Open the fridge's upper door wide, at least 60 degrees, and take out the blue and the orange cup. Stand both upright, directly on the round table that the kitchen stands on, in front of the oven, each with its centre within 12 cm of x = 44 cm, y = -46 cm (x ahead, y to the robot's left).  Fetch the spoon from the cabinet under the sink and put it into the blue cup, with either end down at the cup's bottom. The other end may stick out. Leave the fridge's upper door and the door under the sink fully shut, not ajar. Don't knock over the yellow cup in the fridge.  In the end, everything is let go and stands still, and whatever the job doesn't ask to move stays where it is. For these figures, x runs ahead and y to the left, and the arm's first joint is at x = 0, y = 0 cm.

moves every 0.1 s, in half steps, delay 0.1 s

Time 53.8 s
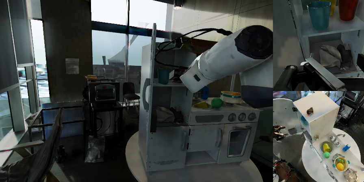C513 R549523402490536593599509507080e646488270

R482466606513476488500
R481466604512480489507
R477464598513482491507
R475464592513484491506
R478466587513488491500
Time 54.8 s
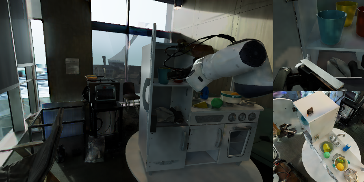C513 R548523420470531590595504530090e638484281

R484470560510494493500
R482470554510494493500
R482470550510496493500
R483470544510498493500
R483468542510500493500
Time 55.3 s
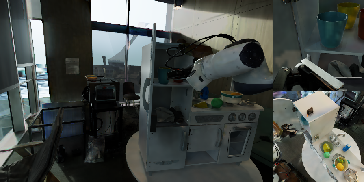C513 R548523423468531589594505533090e636483284

R483468539510500493500
R485468538510500493500
R487470537510500493500
R491474529509500496500
R495478521506500498500
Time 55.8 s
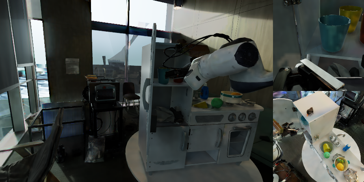C513 R546521426468530590594501534090e634482286

R500484510
R504490502
R505496497
R505500494
R505500494
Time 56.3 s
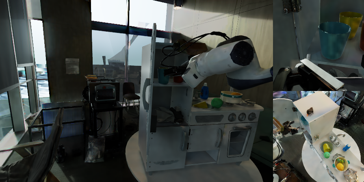C513 R545519429468528591594500533090e633482288

R503500493
R503500493
R503500493
R503500493
R503500493
R503502493
R504504495
R502504496
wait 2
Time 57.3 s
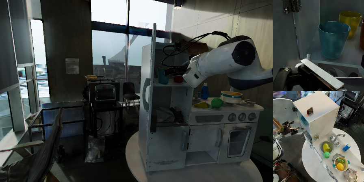C513 R545519428468528590594500534090e633482288

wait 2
R497502530
R492504555
R483504579
R470504593
R465504579
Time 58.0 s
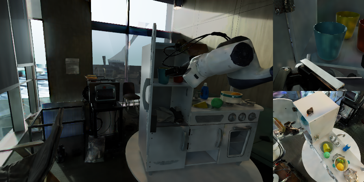C513 R547519432469528591595501532090e632482290

R457504575
R458502569
R462500567
R468498552
R470498548
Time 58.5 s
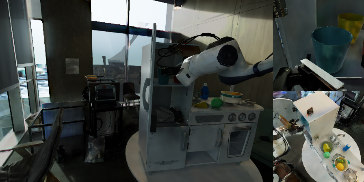C513 R544520443469528591595501532090e623481298

R473498541
R475498540
R475500537
R475500537
R474502536
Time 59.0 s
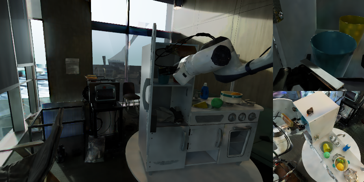C513 R542520447469528591595501532090e618482302

R476502535
R477502529
R480500524
R481500518
R483500517
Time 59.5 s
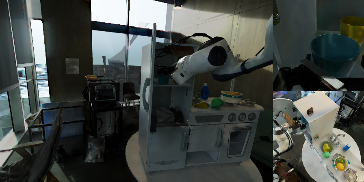C513 R541520450469528591595501532090e615482305

R483500514
R485500513
R487502512
R490502510
R493502505
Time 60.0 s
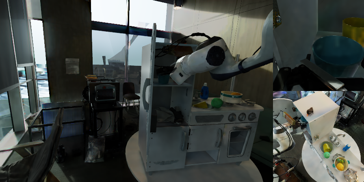C513 R539520452468528591594500533090e614482306

R497500502
hold
R503498498
R505498497
R503498498
R502498496
R502498496
R502498496
R502498496
R502498496
R502498496500500500460
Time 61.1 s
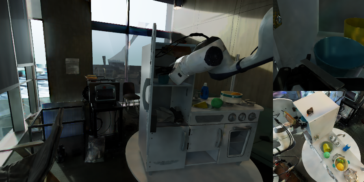C513 R538520453468528590594500534090e612483307

R502500496500500500460
R502500496500500500460
R502502496500500500460
R500504497500500500460
R500504497500500500460
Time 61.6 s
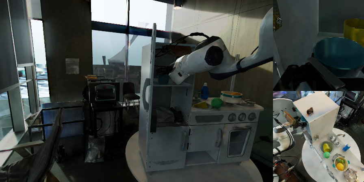C513 R539520453468528591594500534075e613483307

R500502497500500500460
hold
hold
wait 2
R507490473
R514478448
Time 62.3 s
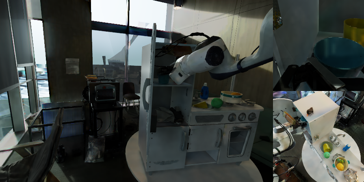C513 R539520452467528590594500534075e614482306

R517476448
R530478435
R537484424
R542488414500506497490
R536492427500506497490
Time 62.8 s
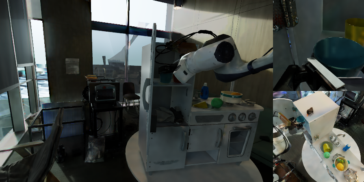C513 R540517441465528590593501536075e622481299

R541494424500506497490
R545496421500506497490
R547496415500508497490
R542496431500508497490
R556506438500514497490
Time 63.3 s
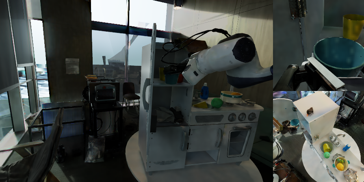C513 R543516426465527590593502536075e634482287

R571520444499518496490
R584530445499522496490
R570524460499520496490
R577530477500524497490
R583538495499528498490
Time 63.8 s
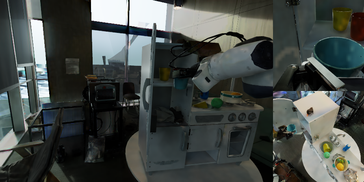C513 R553520415472527592596501529075e642486275

R591550507499532498490
R575540508498528501490
R573540512500528500490
R576540514501530502490
R584544518503534500490
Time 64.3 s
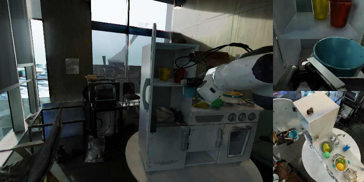C513 R565530415487529595599500514075e645488270

R572534518503528500490
R573536517503528500490
R577538519503530500490
R586546520501534502490
R570538519501528502490
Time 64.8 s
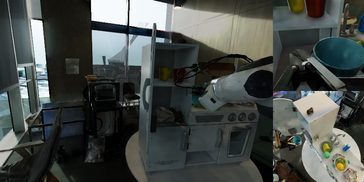C513 R578539416503528596600500497075e643488269

R568540520500528500490
R573544524502530499490
R580552526502534499490
R566544524502528499490
R566546527502528499490
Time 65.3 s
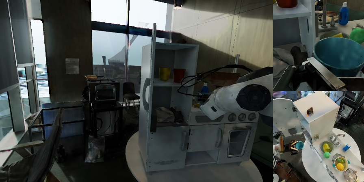C513 R591548417519528594598501481075e641487269

R570546526502530499490
R580552529500534497490
R566544527499528498490
R567548526499528498490
R573552527500530500490
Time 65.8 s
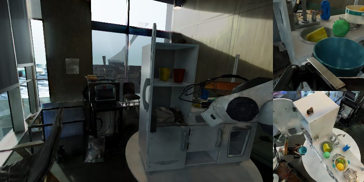C513 R602557419533528590594500465075e636484274

R581558528500532500490
R567550526499528498490
R570554526499526498490
R574554528499528498490
R582560532500530500490
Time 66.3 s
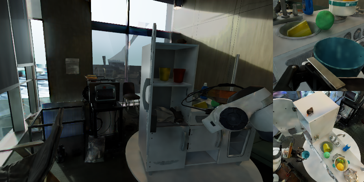C513 R613567420546528585588500452075e631482281

R569548532500526500490
R569550534499526498490
R571552538500526497490
R580560536500528497490
R569550534500524497490
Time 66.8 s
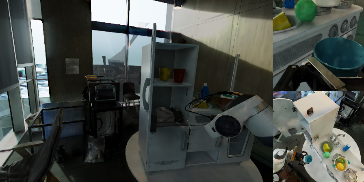C513 R625576422556528578581501441075e625481290

R570554536500522497490
R571556538500522497490
R578564537500524497490
R567552536500520497490
R568556537500520497490
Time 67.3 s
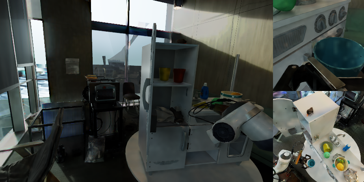C513 R636587424565529570573501432075e619482302

R571558538502520496490
R578566537502520496490
R566556534502516496490
R566560537499516496490
R567564538499514496490
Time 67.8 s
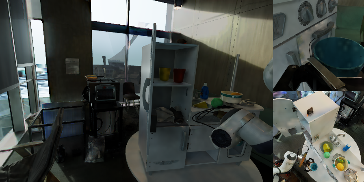C513 R646598426571529564566501425075e613485314

R574572538500514497490
R564564535500512497490
R564570538499510498490
R564574538500510500490
R570582539500510500490
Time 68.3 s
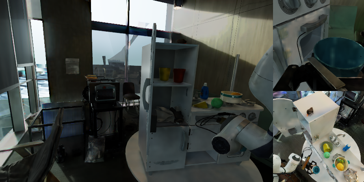C513 R656608428576528559561500421075e608490326

R560570536500508500490
R561576537499506498490
R561580537
R567586538500504500490
R559574534
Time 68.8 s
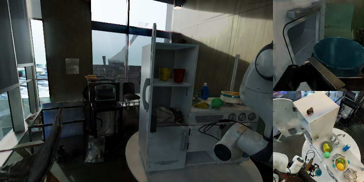C513 R664620430578527557559500419075e605498338

R562578535
R562582535497504500490
R566588537
R558576533
R558582533500504500490
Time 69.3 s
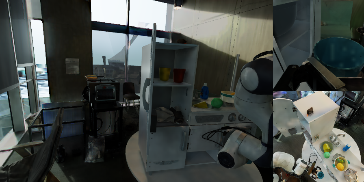C513 R674632433579528555557500418075e605508349

R560586533
R563594533
R554582530
R556586531
R556590531498504501490
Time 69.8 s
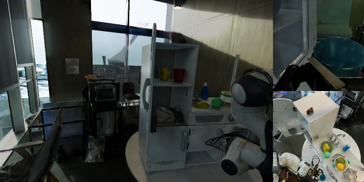C513 R682644435580527554556500417075e607520357

R560598533
R550582528
R542584524
R532582521
R527578520
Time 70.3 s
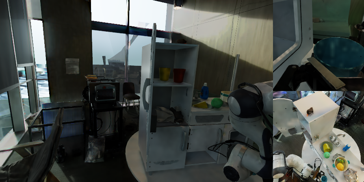C513 R690655438580527553555500417075e610531364

R522562517
R518558514
R514552512
R513550511
R514546510
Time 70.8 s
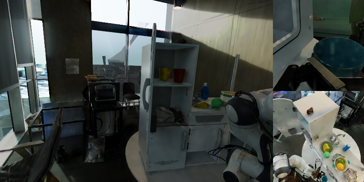C513 R691664439580527553556500417075e611538366

R516544508
R516538506
R516536506
R515536504
R513534505
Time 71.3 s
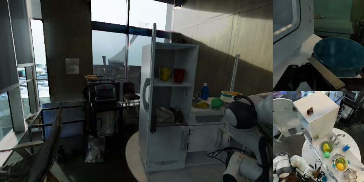C513 R691668440580528554556500417074e611542367

R513530505
R515526504
R515522504
R515518504
R514518502
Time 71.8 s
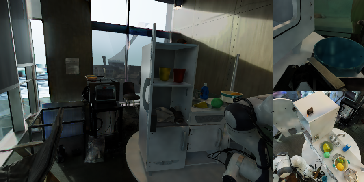C513 R691670440579528554556500417074e611544368

R516518501
R514516500
R510512500
R506508501
hold
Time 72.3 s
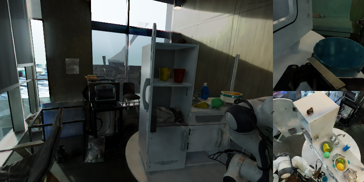C513 R693672440580528553555500417074e613546368

hold
R498502497
R497502495
R498500497
R498500497
